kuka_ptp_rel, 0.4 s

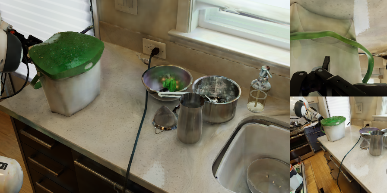R joints 33 41 32 -76 -66 76 129, 540 390 127, 41 -71 -57, 87 50 0, 83. Camera -172 -649 836, 64 49 -60, 60 -80 0

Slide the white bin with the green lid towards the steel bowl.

PTP_REL {A1 -1.91, A2 -2.53, A3 -0.34, A4 -5.50, A5 -0.99, A6 1.84, A7 0.79}
